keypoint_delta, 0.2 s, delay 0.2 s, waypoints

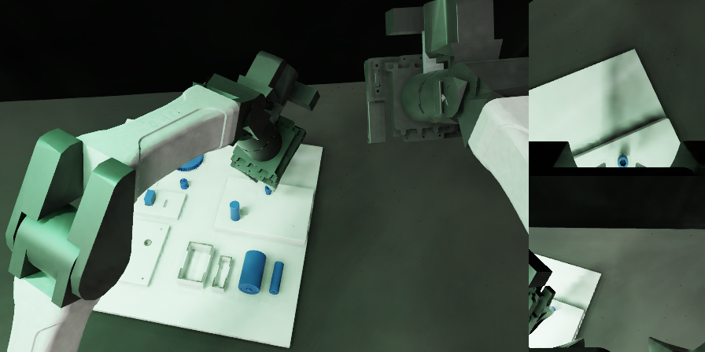R 181 502 478, -10 69 71, 99 2 13, 70. L 2 663 518, 26 88 40, 84 0 -55, 32. Camera 717, 0 78 63, 100 0 0

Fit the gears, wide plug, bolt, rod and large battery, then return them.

R499500500506500502498500499 L500495493506498504497498507
